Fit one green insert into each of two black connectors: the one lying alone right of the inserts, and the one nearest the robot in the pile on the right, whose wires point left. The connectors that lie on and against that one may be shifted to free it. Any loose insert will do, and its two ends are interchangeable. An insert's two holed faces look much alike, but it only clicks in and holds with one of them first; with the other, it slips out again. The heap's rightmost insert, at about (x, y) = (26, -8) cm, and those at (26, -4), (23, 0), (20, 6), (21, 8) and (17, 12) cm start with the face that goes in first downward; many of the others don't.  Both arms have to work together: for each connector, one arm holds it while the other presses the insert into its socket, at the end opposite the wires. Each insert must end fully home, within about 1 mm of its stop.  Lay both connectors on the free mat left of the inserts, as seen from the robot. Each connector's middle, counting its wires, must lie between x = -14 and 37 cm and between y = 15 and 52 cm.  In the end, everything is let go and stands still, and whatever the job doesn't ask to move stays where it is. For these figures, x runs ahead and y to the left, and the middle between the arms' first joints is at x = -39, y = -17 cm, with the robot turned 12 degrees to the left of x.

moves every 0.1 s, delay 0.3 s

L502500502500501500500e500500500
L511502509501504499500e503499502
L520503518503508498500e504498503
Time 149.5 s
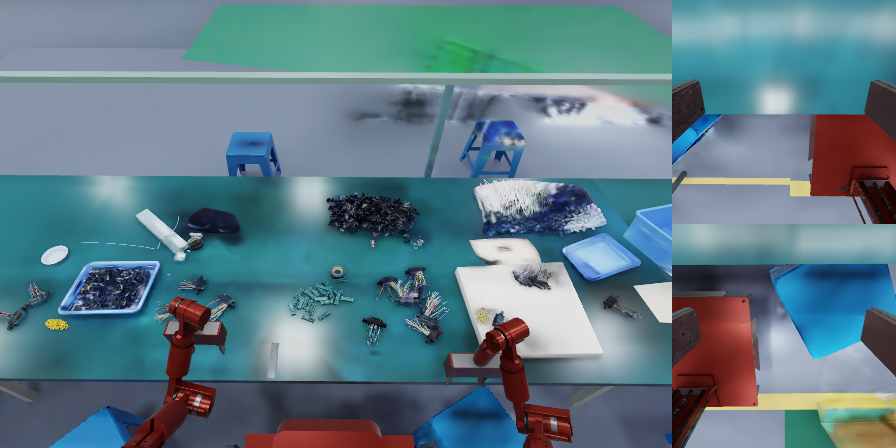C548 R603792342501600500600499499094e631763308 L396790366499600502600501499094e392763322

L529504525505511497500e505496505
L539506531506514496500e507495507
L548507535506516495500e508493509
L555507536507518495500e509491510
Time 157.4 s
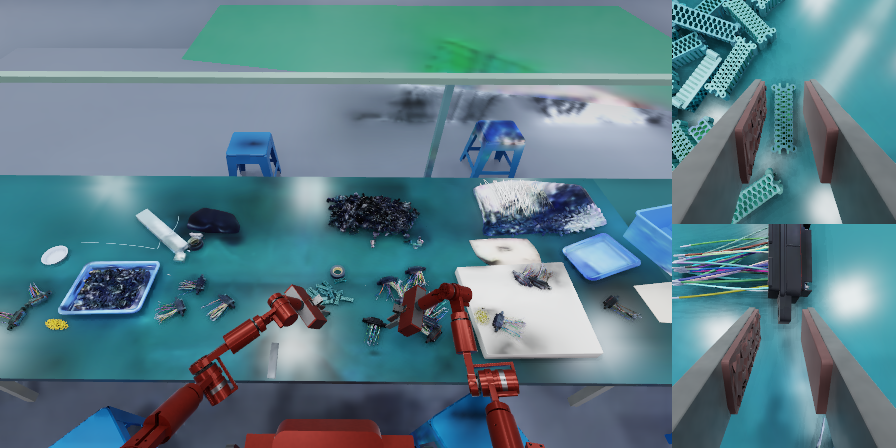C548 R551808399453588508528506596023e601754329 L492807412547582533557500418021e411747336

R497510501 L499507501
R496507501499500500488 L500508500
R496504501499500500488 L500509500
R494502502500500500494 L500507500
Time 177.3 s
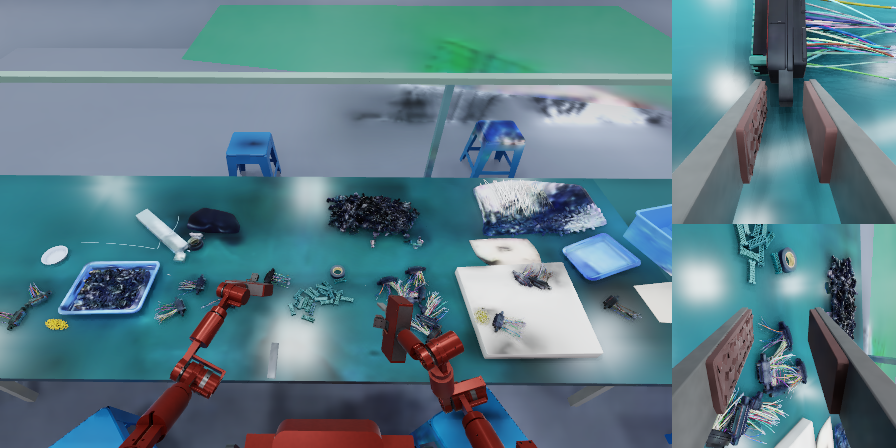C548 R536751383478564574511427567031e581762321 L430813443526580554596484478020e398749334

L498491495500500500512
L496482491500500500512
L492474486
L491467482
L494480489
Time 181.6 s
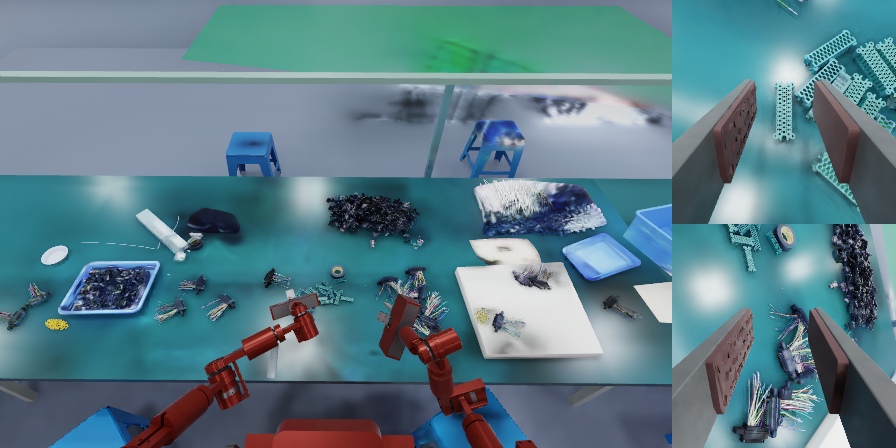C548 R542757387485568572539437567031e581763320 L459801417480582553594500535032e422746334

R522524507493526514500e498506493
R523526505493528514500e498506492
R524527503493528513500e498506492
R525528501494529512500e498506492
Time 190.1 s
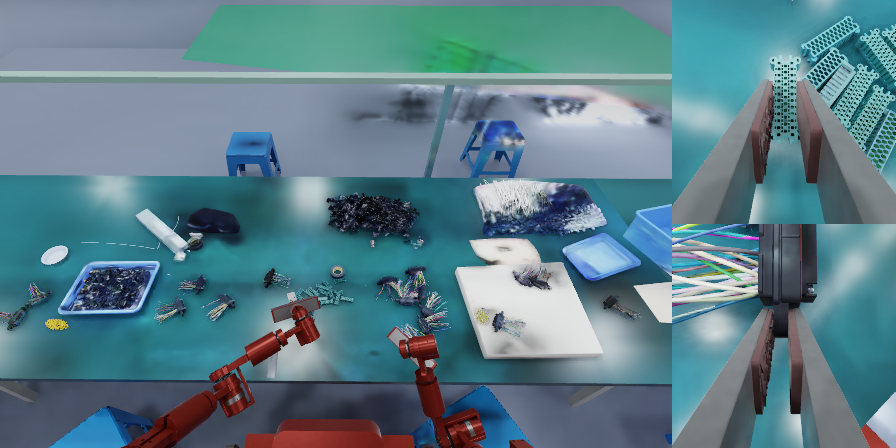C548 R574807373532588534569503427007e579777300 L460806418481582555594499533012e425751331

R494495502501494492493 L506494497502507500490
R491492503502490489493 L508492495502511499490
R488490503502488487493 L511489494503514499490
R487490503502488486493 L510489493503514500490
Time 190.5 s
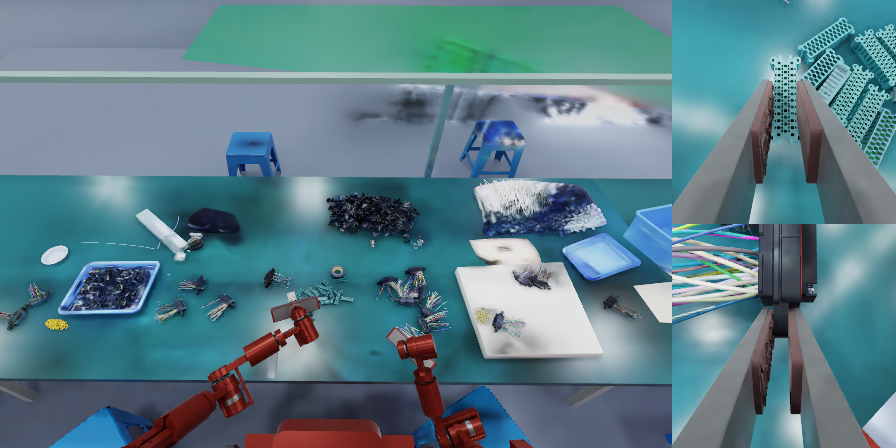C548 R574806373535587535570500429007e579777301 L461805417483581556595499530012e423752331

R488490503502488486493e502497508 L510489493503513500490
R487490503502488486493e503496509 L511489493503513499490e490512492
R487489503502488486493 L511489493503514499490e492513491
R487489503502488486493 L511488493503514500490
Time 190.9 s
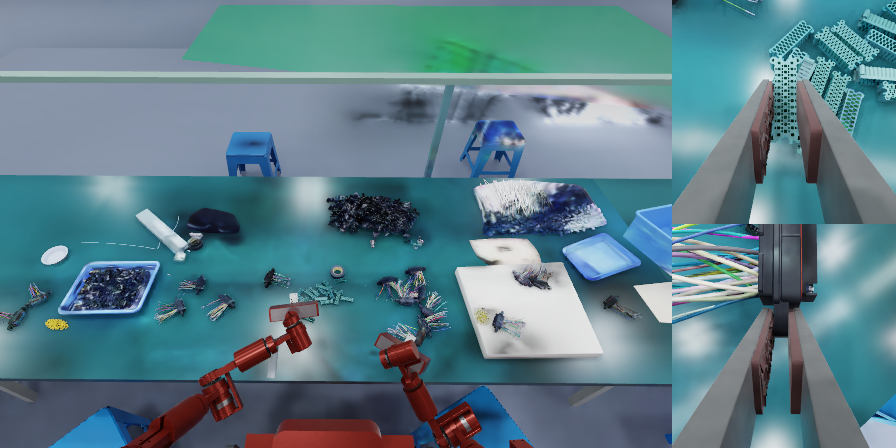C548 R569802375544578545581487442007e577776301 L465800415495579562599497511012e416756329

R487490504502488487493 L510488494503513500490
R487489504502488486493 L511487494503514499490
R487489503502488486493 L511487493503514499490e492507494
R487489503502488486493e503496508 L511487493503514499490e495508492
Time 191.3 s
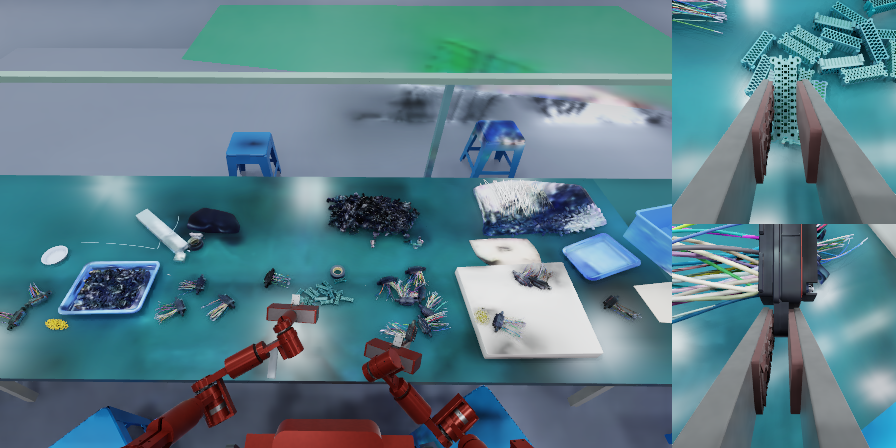C548 R564798376551566555585471457007e578775304 L470794412509576565599497489012e410760327

R487489503502488486493e503496508 L512488493503513499490
R487490503502487486493 L513488493503513499490
R487490504502488486493 L511488493503514500490
R486489504502488486493 L511487493503514500490e494502498
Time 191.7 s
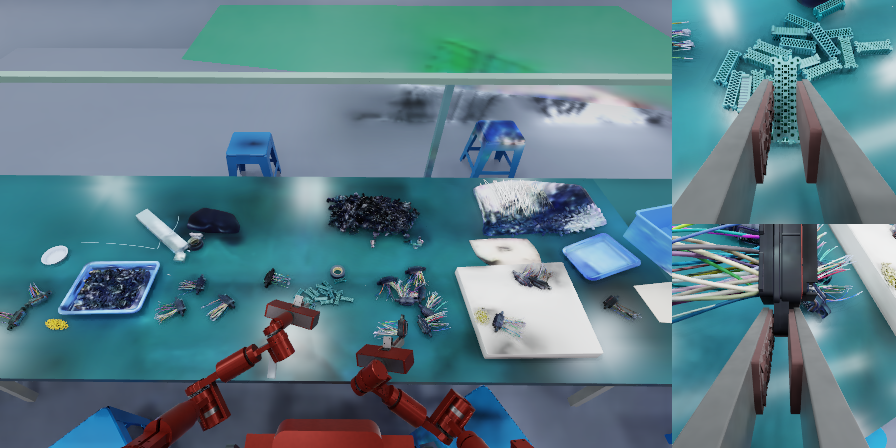C548 R558794378552554566584453472007e578774306 L475789409524572565595497468012e406762325

R486488503502488486493 L511487493503514499490e496503497
R487489503502488487493e501507490 L511488493502514499490
R487490503502488487493e501510485 L511487493503514499490
R487491502502488486493 L511486494503514499490
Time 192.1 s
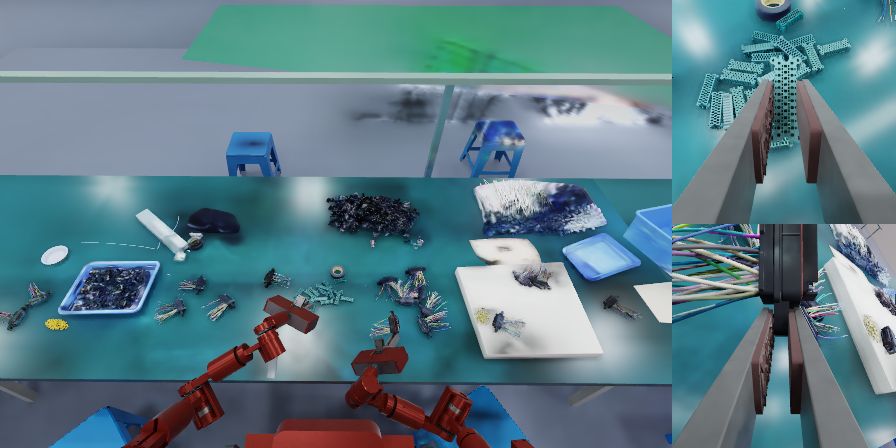C548 R553789379549541577576436486007e578774307 L480783406538569561586499448012e401761326

R487491503502488486493 L511487493503513500490e495495503
R486490503502488486493e506507490 L511487493503513499490e496496503
R486489503502488486493e507510485 L512488493503514499490
R487492502502488487493 L512488493503514499490
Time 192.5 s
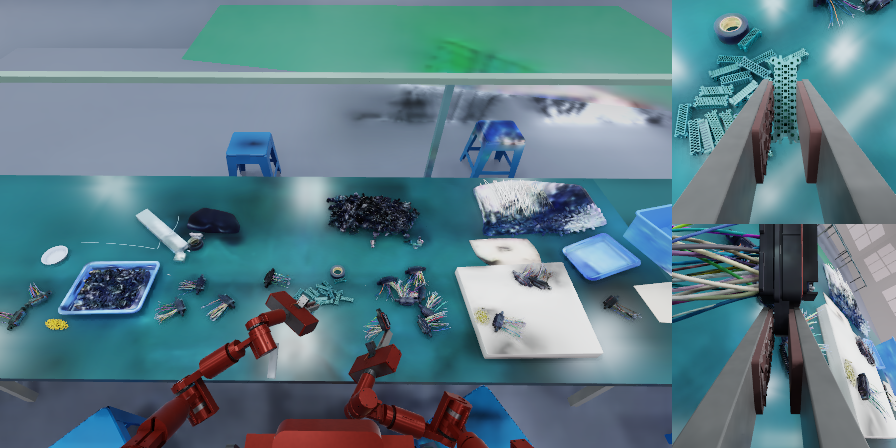C548 R547785380541530586563422497007e579776304 L485778402551567555572501431012e397759327

R487491503502488487493 L511487493503514499490
R487490503502488486493e512506491 L511488493503514499490
R487491503502488486493e512509486 L511489493503514499490
R487492502502488487493 L511489493503514500490
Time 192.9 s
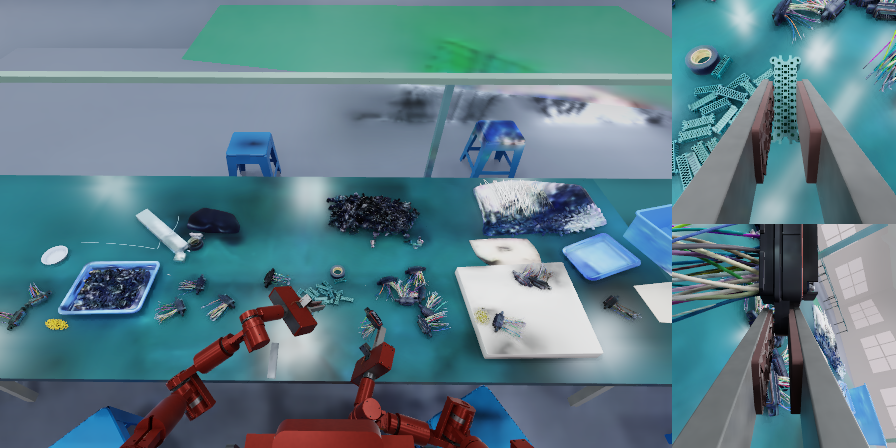C548 R541781382529520594545411505007e583778301 L490773399563563545556504417012e394756329

R487491503502488487493 L511489493503513500490
R487492503502488486493e515504493 L511490493503513499490
R487491503502488486493e514506488 L511490493502514499490
R488492502502488487493 L511489493502514499490
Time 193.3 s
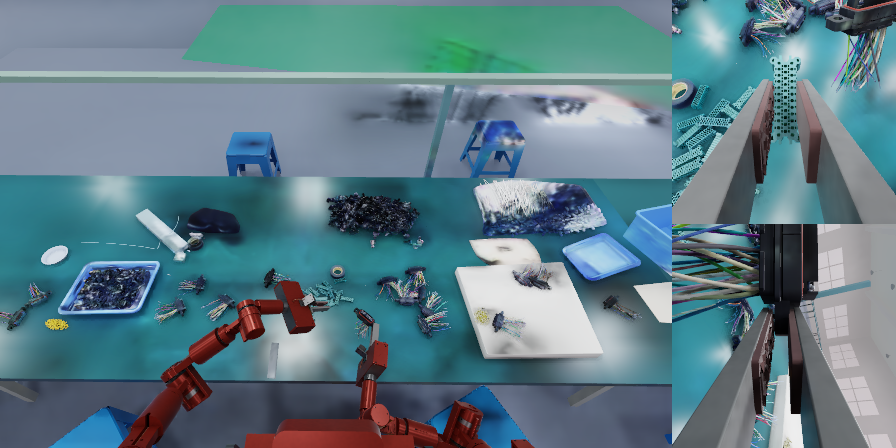C548 R535776383515512598524403509007e589780299 L495768396571561534537508407012e392750333

R487492502502488487493 L512489493503514499490
R487492503502488486493e514501498 L512490492503514499490
R487491503502488486493e513502494 L511490492503514499490
R488491502501488487493 L511490493503514499490
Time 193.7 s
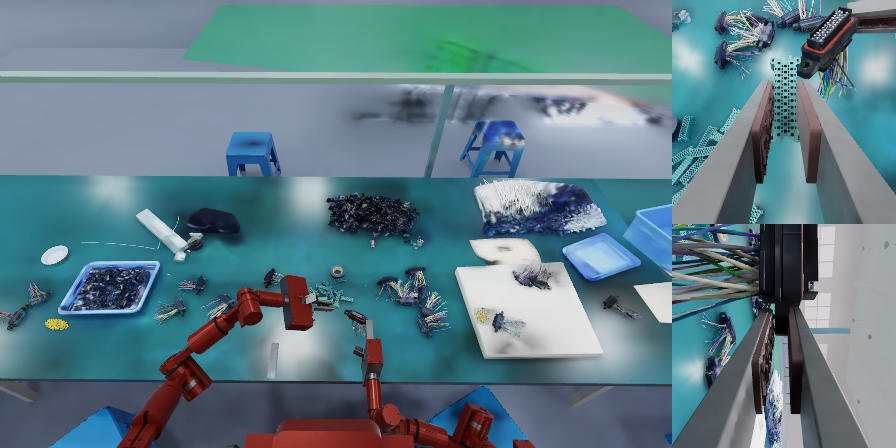C548 R529773384498508600501400508007e595780298 L499765393578560521517512402012e392744337

R487490503502488487493 L512490493502513499490
R489491503502490489493e510498501 L510491493502511500490
R491493502501492491493e505502494 L508493494502509500490
R496498500500496496493 L504497497501505500490
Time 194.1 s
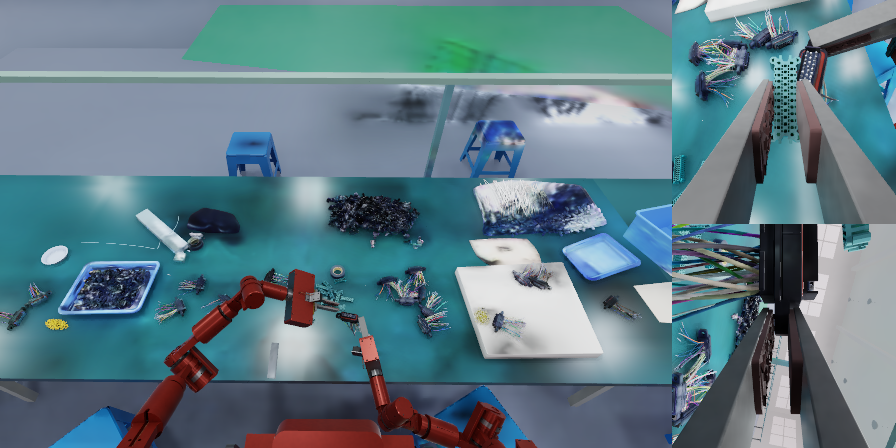C548 R523769385481508598479402504007e601779300 L504761390581558507496517402012e396739340

L502498500
hold
hold
hold
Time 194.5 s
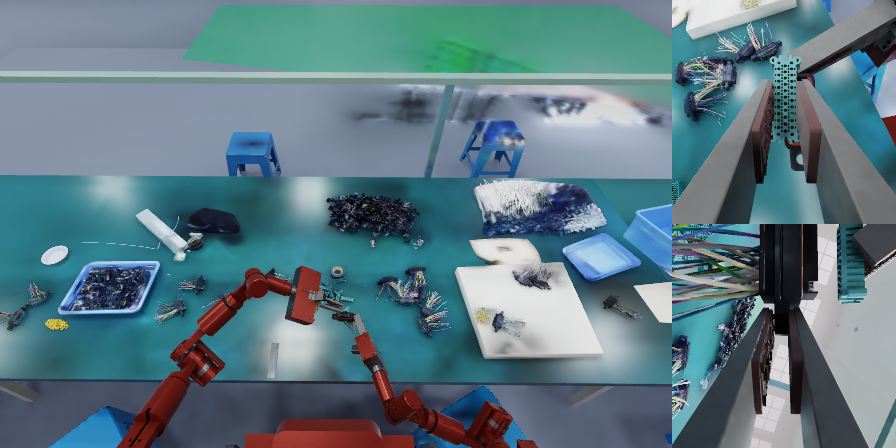C548 R519767386472509596468405500007e604779300 L506759388581558499486519403012e401735342

hold
L500501498
L500503497
L500503497
L500503497499499499490
L500502498
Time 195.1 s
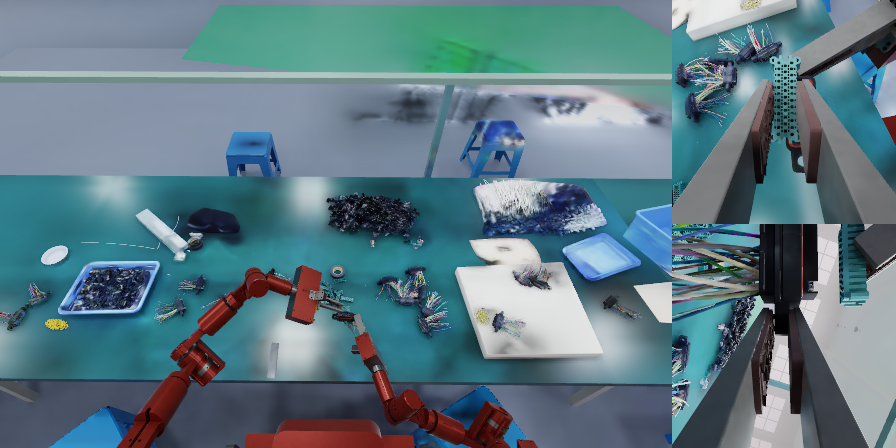C548 R519767386472509596468405500007e604779300 L507758388581558499485520403012e401735342

L500502498
L500502498
L499502499
L500502499
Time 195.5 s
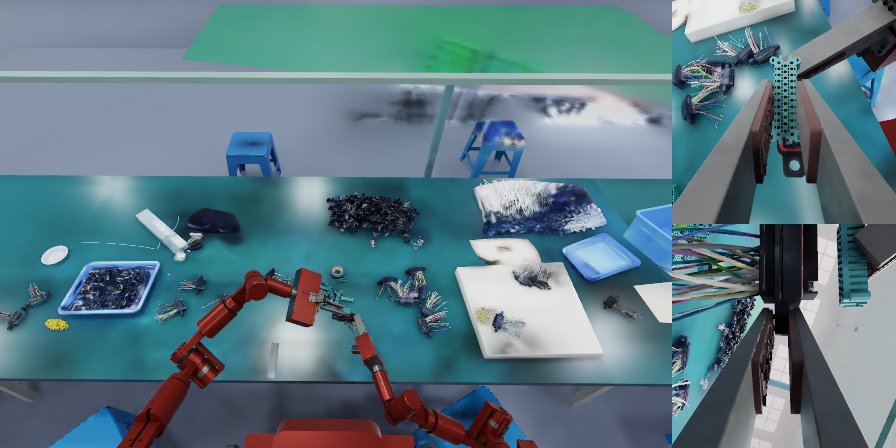C548 R519767386472509596468405500007e604779300 L507759387582557499486519403012e400737341

hold
L500501499
L500502500
L501503500
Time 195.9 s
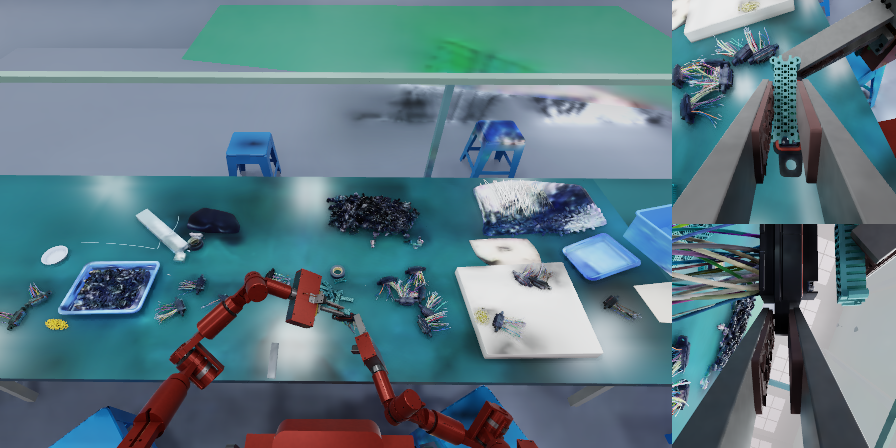C548 R519767386472509596468405500007e604779300 L507760386582557499486519403012e400738341

L501503500
L501503500
L501502500
L501502500
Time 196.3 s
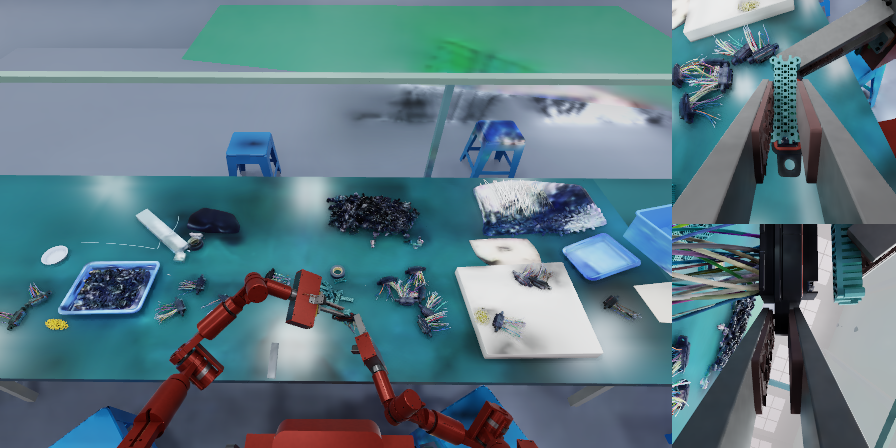C548 R519767386472509596468405500007e604779300 L507760386582557499486519403012e400738340

hold
hold
hold
hold
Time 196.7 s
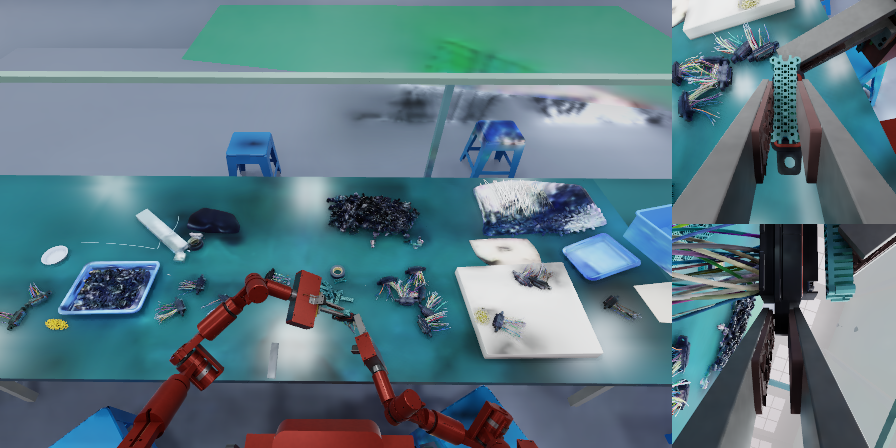C548 R519767386472509596468405500007e604779300 L507761386582557499486518403012e400738340

hold
L500503501
L500504501
L500504500500501501490
L500502500
L500502499
L500502498499500501490
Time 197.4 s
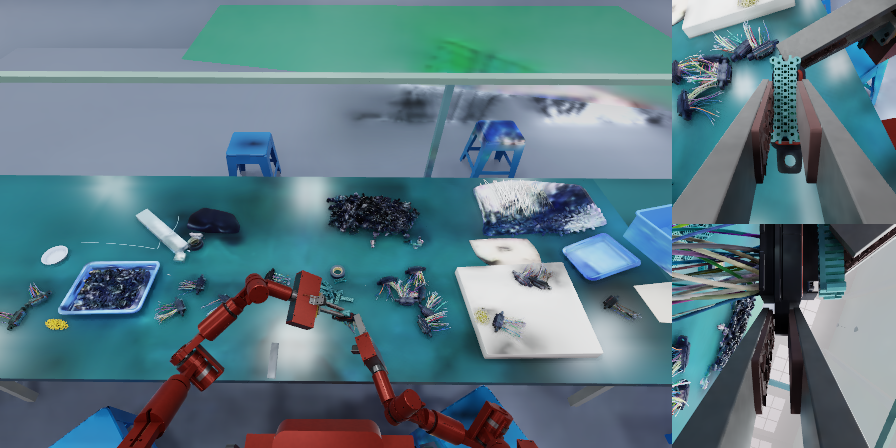C548 R519767386472509596468405500007e604779300 L507763386582557499486518403012e400739340

L500502498498501501490
hold
L500501499497501500490
L500502499494501501490
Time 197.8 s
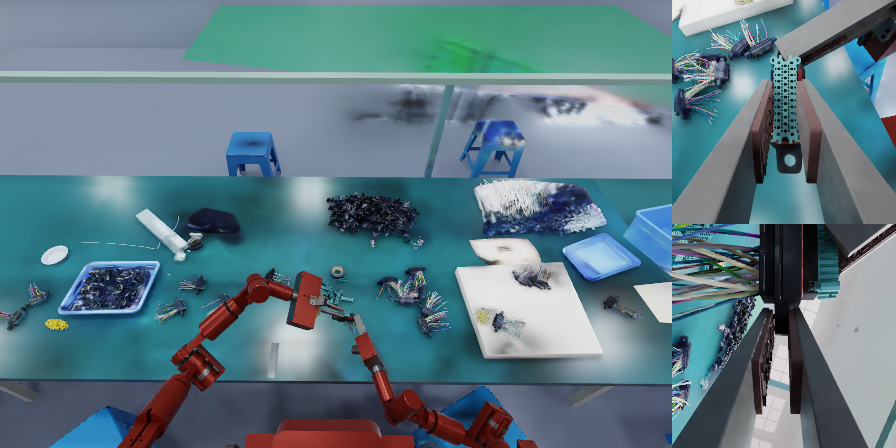C548 R519767386472509596468405500007e604779300 L507763386582558498485518403012e401738340

L501502499494501501490
L501501501496501501490
L501500501497502501490
L501500501497502501490
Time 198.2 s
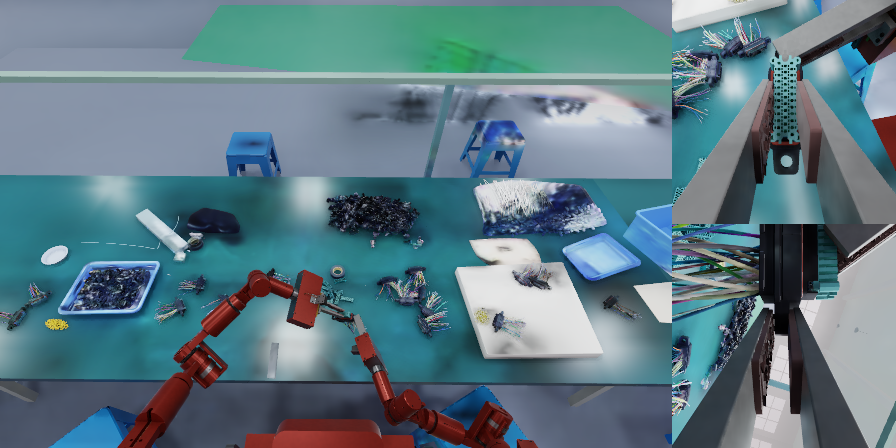C548 R519767386472510596468405500007e604779300 L507764386581558494484512402012e403736341

L500501502497501501490
hold
L501500500
L501502499
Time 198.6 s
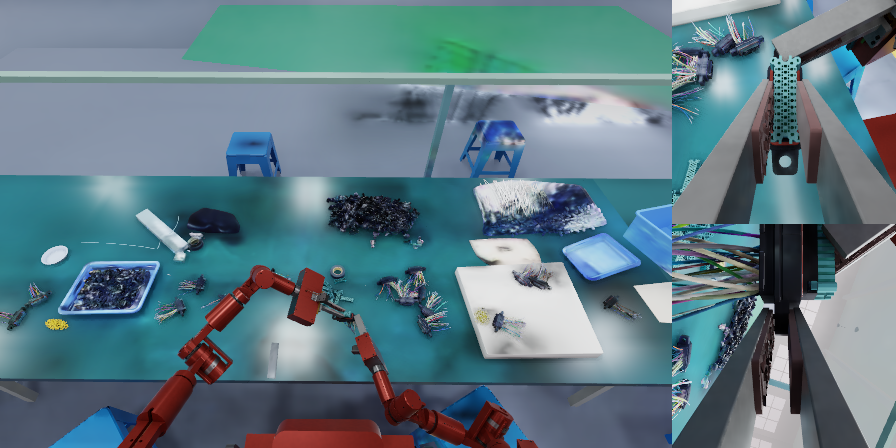C548 R520767386473510596468405500007e604779300 L508764386580559489481507402012e406733342

L501503500
L500502500
hold
hold
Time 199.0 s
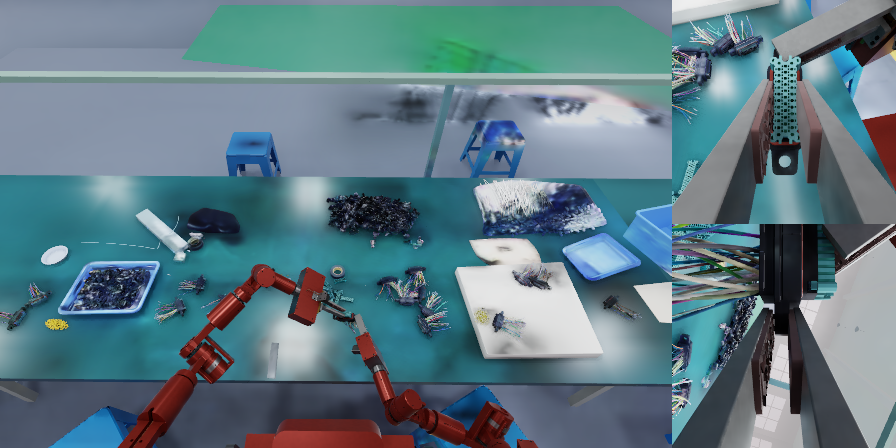C548 R520767386473510596468405500007e605779300 L508764387580559488481506402012e407732343

hold
hold
L500501500499500500514
L500501500499500500507
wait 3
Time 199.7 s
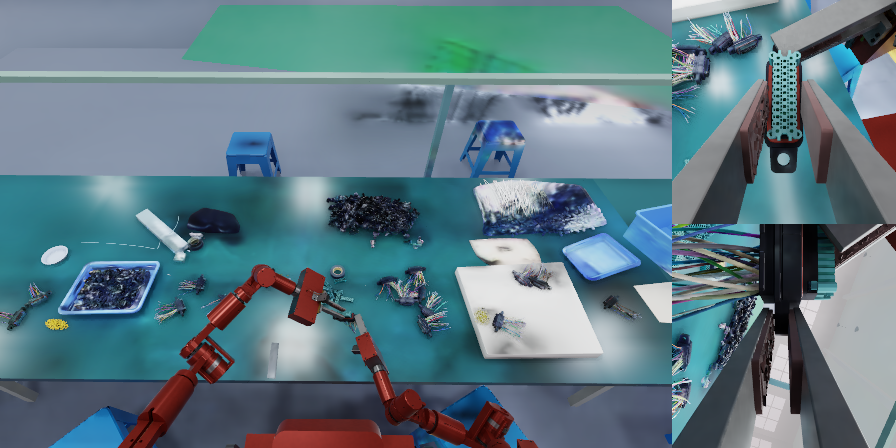C548 R520767386473509596468405500007e605779300 L508765387580559488481505402020e408732343

hold
hold
L502490499
L504480499
L503485500501500500486
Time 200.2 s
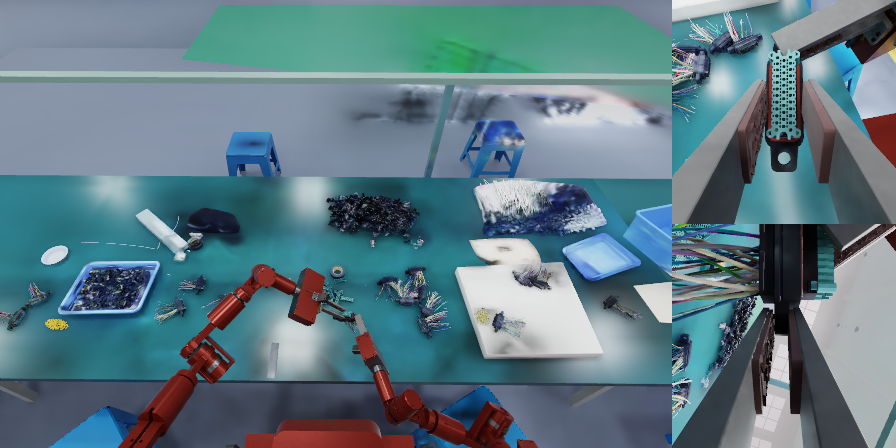C548 R520767386473510596468405500007e605779300 L508765387580559488481505402019e408732343

L501494500500500500486
L501500500
L502504500
L503506501
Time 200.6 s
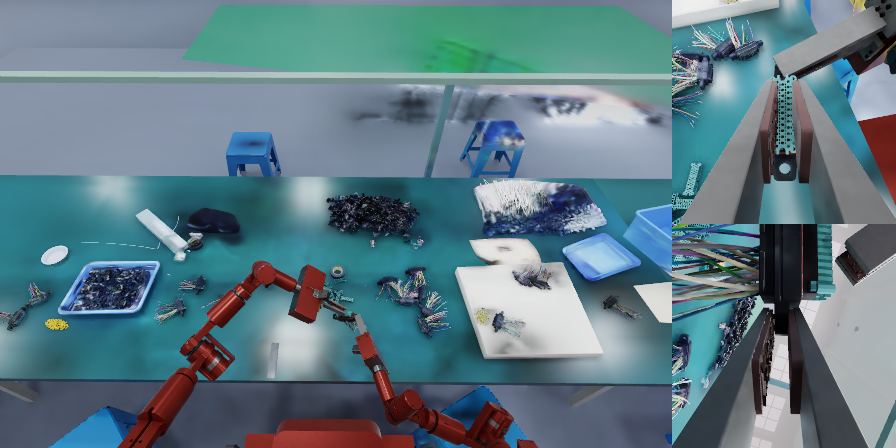C548 R520767386473509596468405500007e605779300 L509761386580559488481506402005e408730343

L503507501
L502507500
L502507500
L502506500
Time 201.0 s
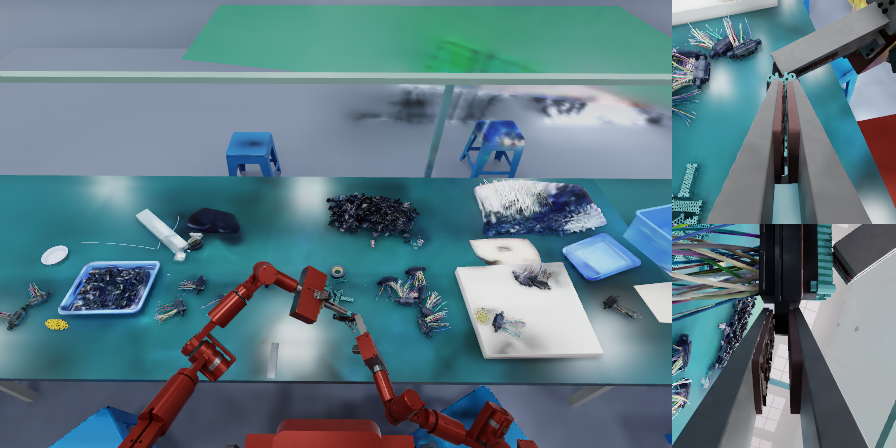C548 R520767386473509596468405500007e605779300 L510762386579559487481505402001e409730343

L502506500
L501503500
L501501500
L496487501501500500515
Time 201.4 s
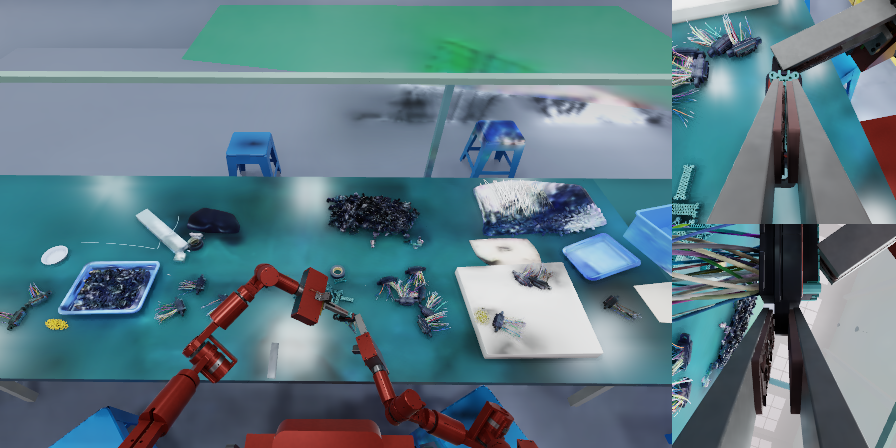C548 R520768386473510596467406500007e605779300 L510765386580559488481505402001e410731343

L490472501500500500515
L493480500500500500505
L498494501
hold
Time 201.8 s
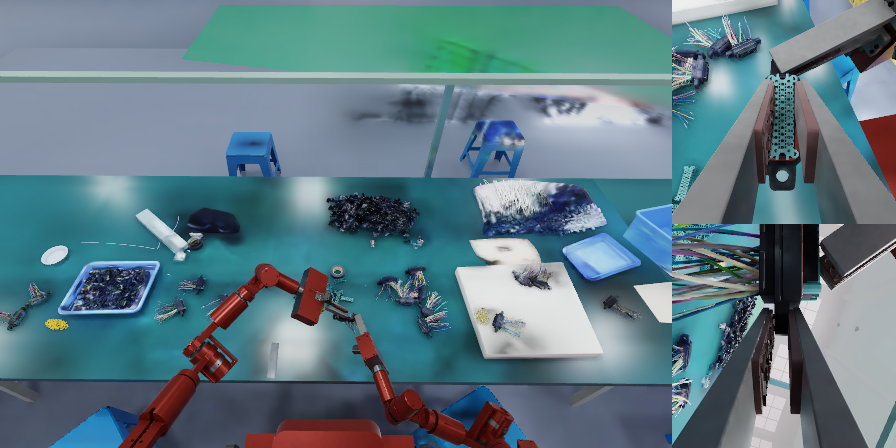C548 R520767386473509596468405500007e605779300 L510762386579560487481505402013e410731343

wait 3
R503500500496502502493 L501502500504499500508
R505501501492503504493 L501504500508498501508
R506501500488504507493 L499506499512497501500
R508502500485505508493e482503496 L499506500515496501500
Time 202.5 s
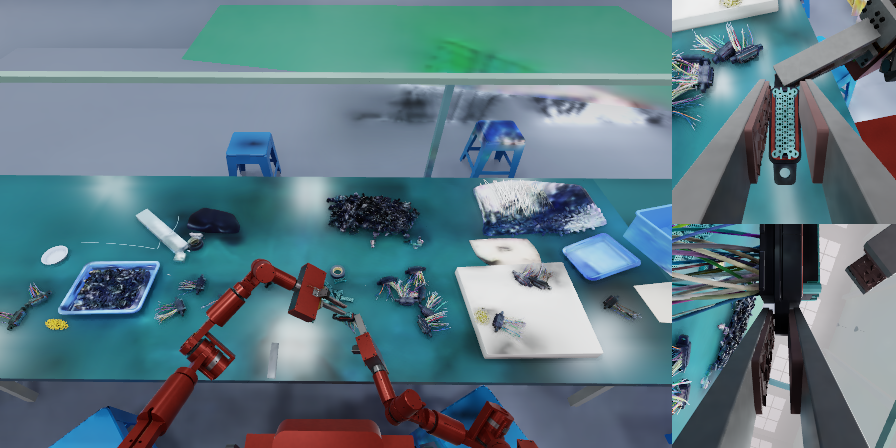C548 R520767386473510596469405501007e604779300 L509758386580559489481507402018e408730343

R508502500484505508493e480502497 L498507501515496502500
R507501499484505509493 L499507501516497502500
R507501499484505508493 L499506501516498501500
R507500499485505508493 L498507502516498501500
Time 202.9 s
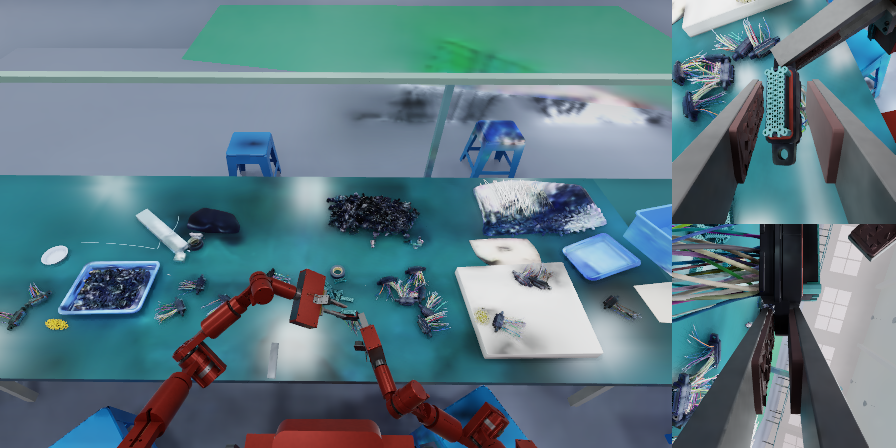C548 R524767386478525594478405521007e599779301 L509760386579561504486524404024e401737341

R507492499485505509493 L498499502517499501500e498523488
R507484500484505509493 L499492502516500500500e503521488
R506478500484505509493 L499489502516500500500
R506479498484505508493 L498488502516500500500
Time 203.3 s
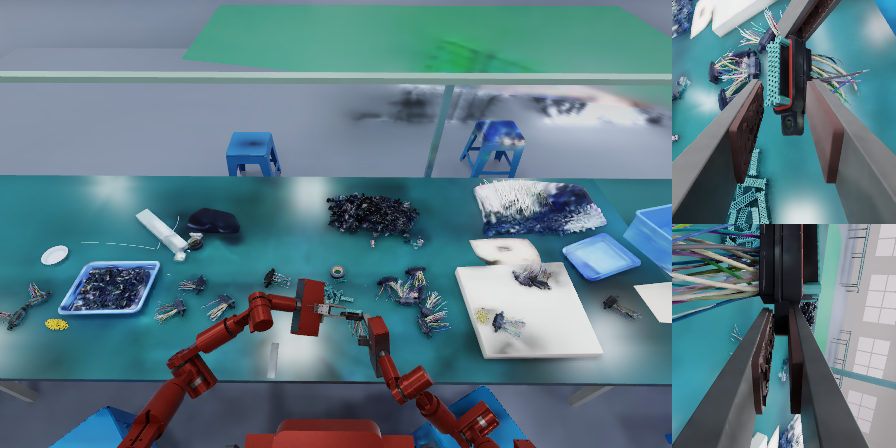C548 R527768386481545587493411544007e590777304 L508762387577560522488547413024e396744338

R504481499488504507493 L498489501513500500500
R503485499491503505493 L498493501510500500500e504515490
R502491499495502503493e497487514 L499496500506501499500e505513492
R500496500e502495507
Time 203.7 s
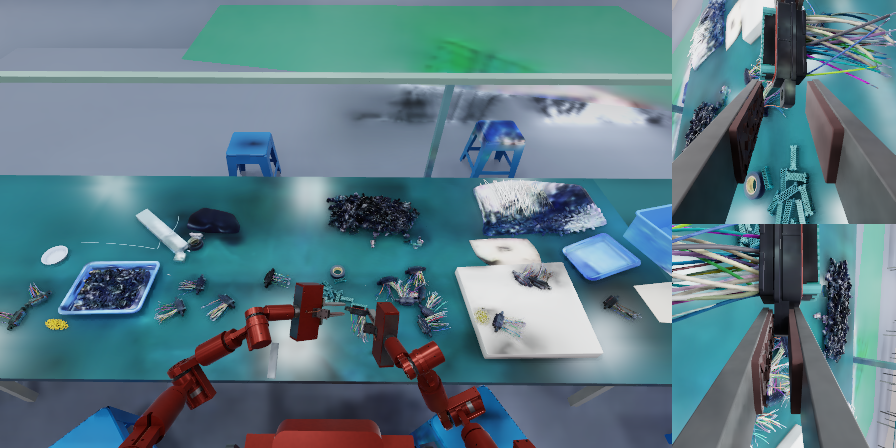C548 R531759386481561577508423563007e580769314 L508757388577553535488566426024e396750334

hold
hold
hold
L502503505
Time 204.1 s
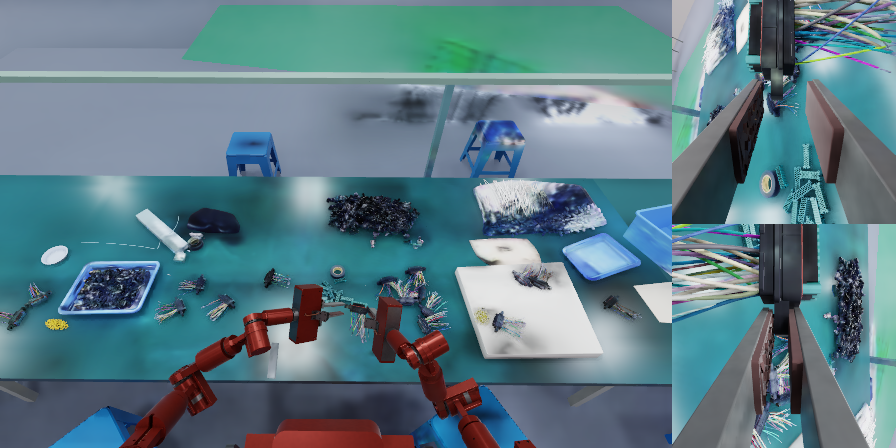C548 R530756385480565573512428568007e577764318 L507757387578550538488571431024e397754331

L504505510
L504505510
L504502505501501500486
L504502502501501500486e511506496
Re505497504 L507501500500500500494e515508495
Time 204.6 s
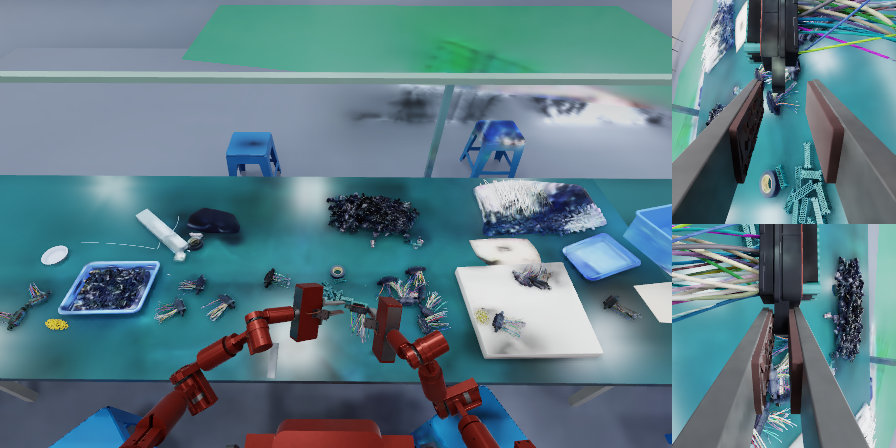C548 R530756385480565573512428568007e577764318 L508758390578550538488571431024e397754332

Re506497505 L508501498
L505499499500500500489
L501500500500500500490
L500500500500500500493
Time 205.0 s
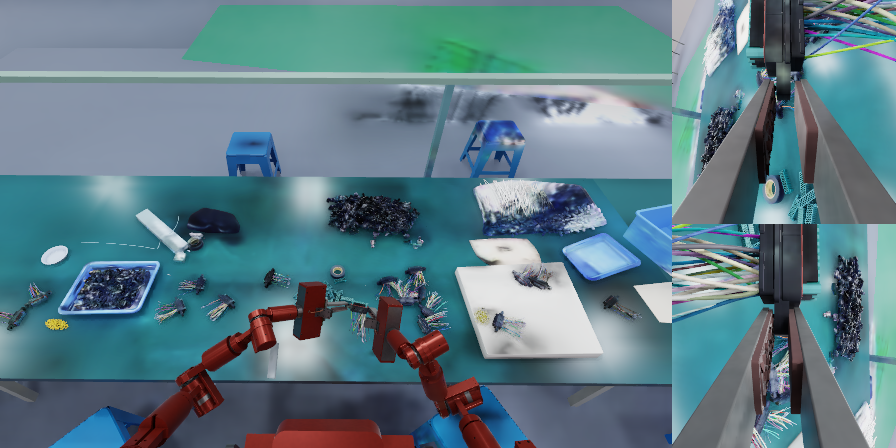C548 R531756385480565573512428568007e578764319 L510758391578550538487572432010e401755331

L500500500500500500493
L500500500500500500493
R500500500500500500517
R500499500500500500517 L500499500
R505495499500500500517 L494494501
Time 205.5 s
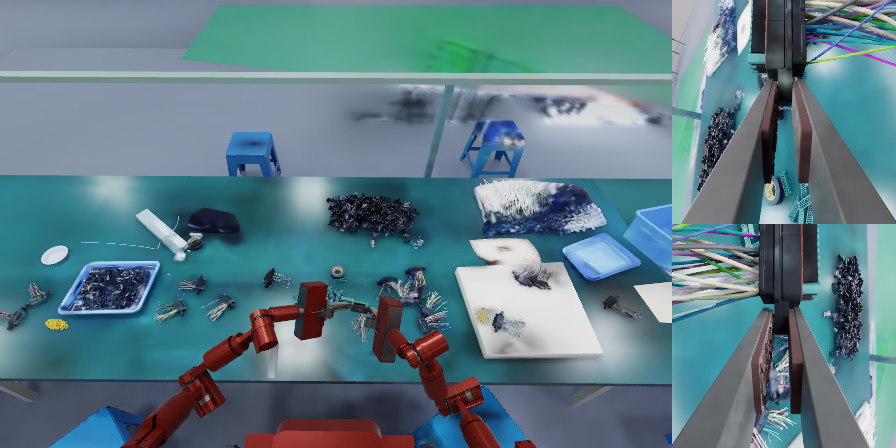C548 R531756385480565573513428568007e579763319 L511758391578550538487572432007e402755331

R509491497500500500508 L488491503e495498501
R513486496 L482486506e491495503
R515484496 L480484506
R509490498 L488489504
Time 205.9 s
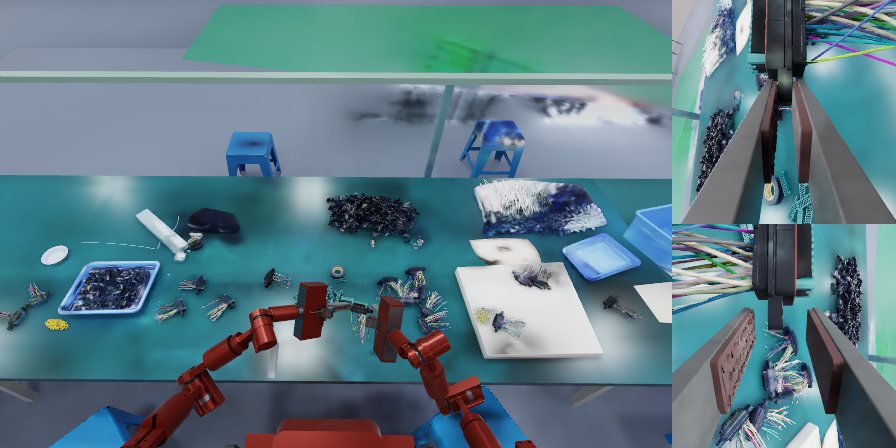C548 R532755385480565573512427568030e579763320 L510757391578550538487572432007e401754331

R502497500 L497498501
hold
hold
hold
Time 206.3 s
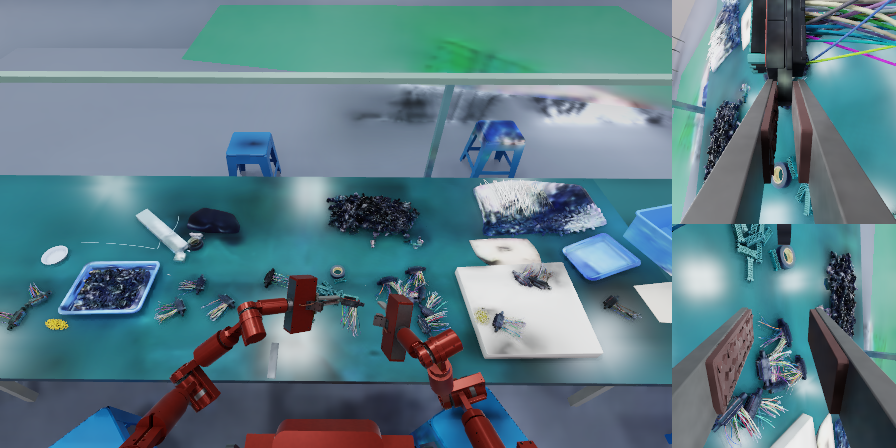C548 R536750384480565574513427567031e580760323 L503753393578550538488572432007e397753332

L484514513494494500493e494503497
L439551543479478499493e478510489
L381594564463460497493e460517478
L416566538475473498493e473512484
L401571524474470497493e471510482
L349599521463453493493e458512472
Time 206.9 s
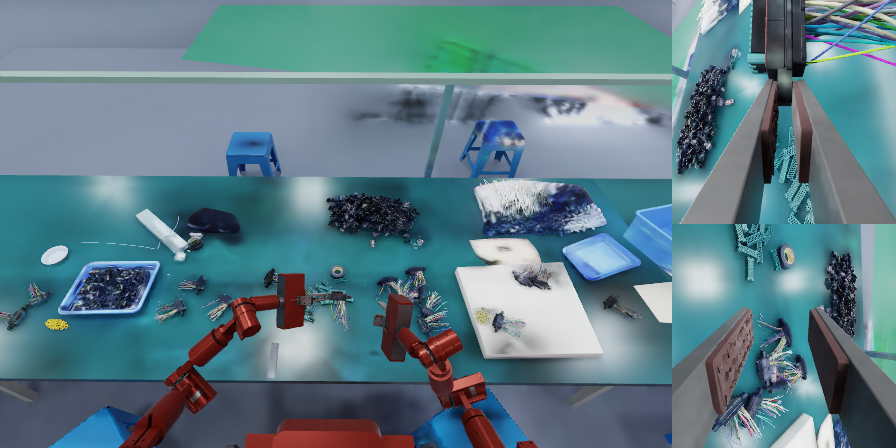C548 R536750384480565574513427567031e580760323 L486767405570557543506555417007e392755329

L393569508476469498493e471508480
L419548495482476498493e479503485
L425541493484476496493e481503485
L460522494493488499493e489502491
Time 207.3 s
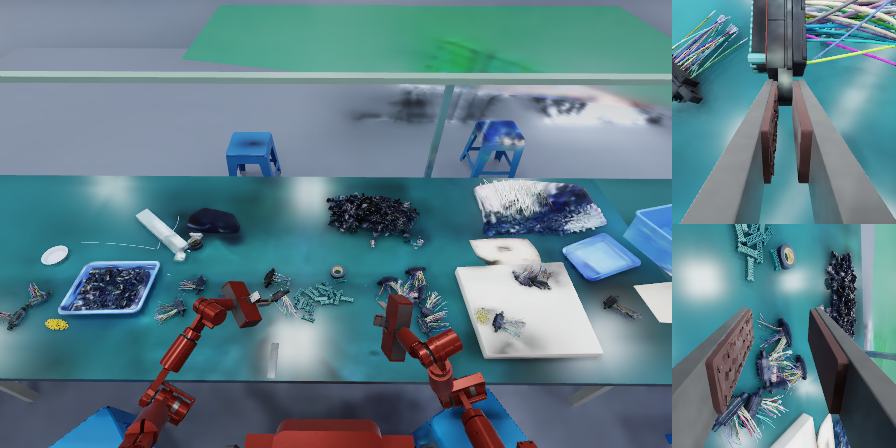C548 R536750384480565574513427567031e580760323 L434802417548575545555514418007e376760320

L496503499
hold
hold
hold
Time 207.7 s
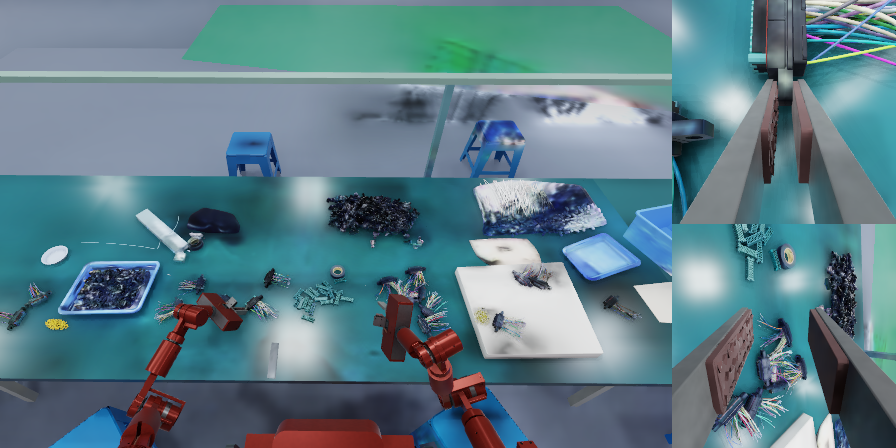C548 R536750384480565574513427567031e580760323 L413814415540580544574500432007e371761316

L500500500500500500514
L500500500500500500513
L500500500500500500506
hold
hold
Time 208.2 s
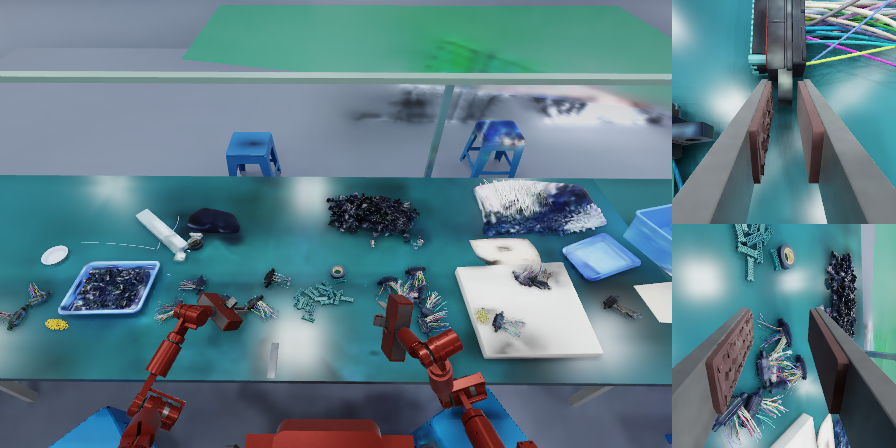C548 R536750384480565574513427567031e580760323 L413814415540580544574500432017e371761316

hold
L497491496500500500511
L494482493500500500512
L490473489
L486465486
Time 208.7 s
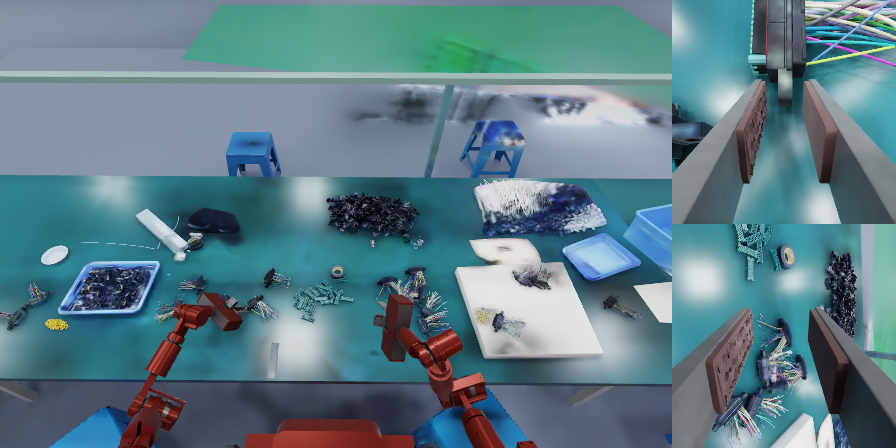C548 R536750384480565574513427567031e580760323 L413813415540580544573500432024e370761315

L491479492
L499495499
hold
hold
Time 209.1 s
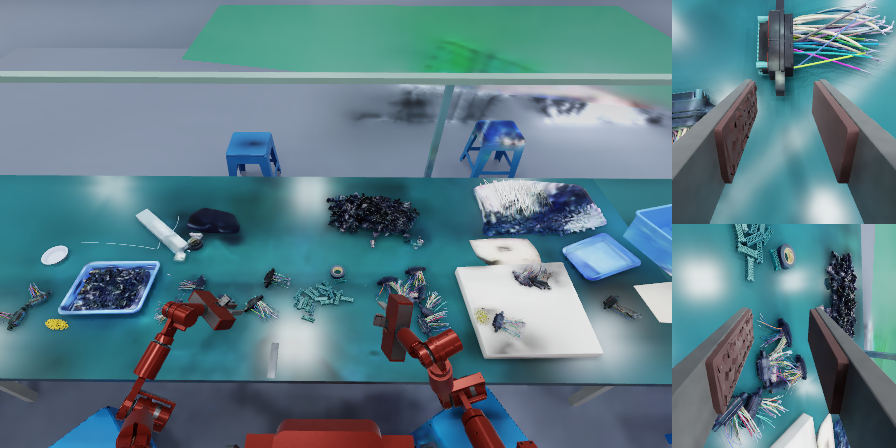C548 R536750384480565574513427567031e580760323 L409801411540580544573501432031e365759314

hold
hold
hold
hold
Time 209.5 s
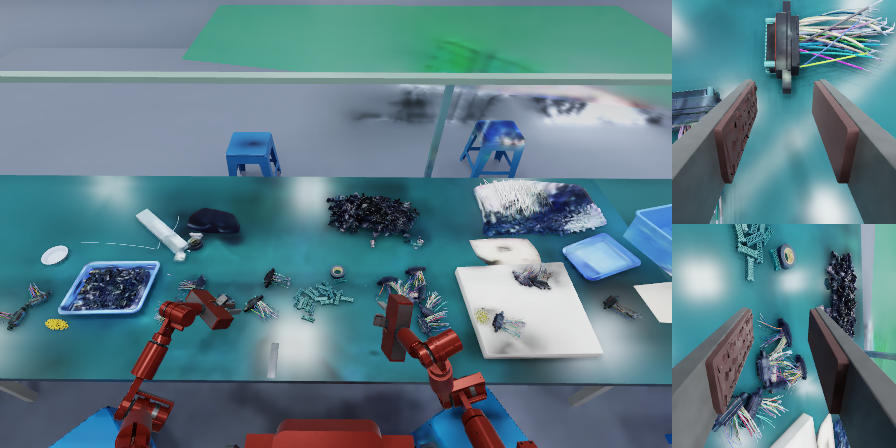C548 R536750384480565574513427567031e580760323 L408801411540580545574501432031e364758313

hold
hold
hold
hold
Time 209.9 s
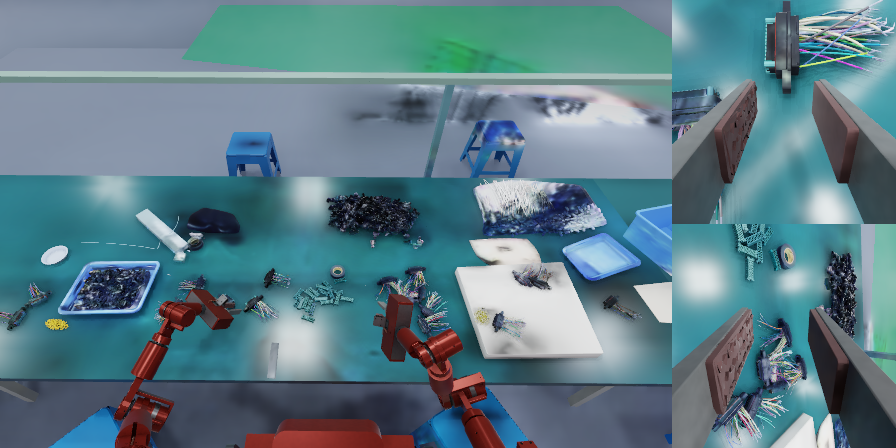C548 R536750384480565574513427567031e580760323 L408801411540580545574501432031e364758313

hold
hold
hold
hold
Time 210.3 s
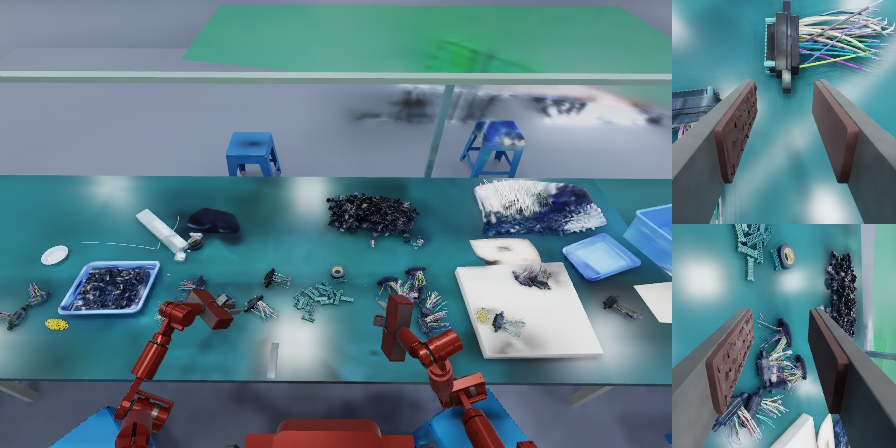C548 R536750384480565574513427567031e580760323 L408801411540580545574501432031e364758313

done
